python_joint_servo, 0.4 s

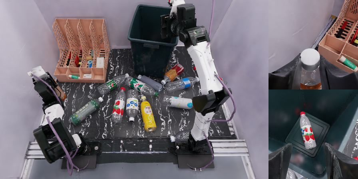R joints 17 110 134 -50 0 0, 491 -153 402, 87 25 -42, 29 -96 3, 53. L joints 30 69 30 35 -1 0, 335 506 214, 85 53 -6, 53 -85 0, 28. Camera -179 4 954, 51 1 -86, 0 -100 -2
right.servo_j([0.295, 1.913, 2.337, -0.869, 0.006, 0.002])
right.gripper.move(0.053)
left.servo_j([0.521, 1.211, 0.531, 0.605, -0.016, 0.001])
left.gripper.move(0.028)

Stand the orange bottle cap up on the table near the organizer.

right.gripper.move(0.054)
left.servo_j([0.526, 1.239, 0.482, 0.738, -0.002, 0.010])
left.gripper.move(0.000)
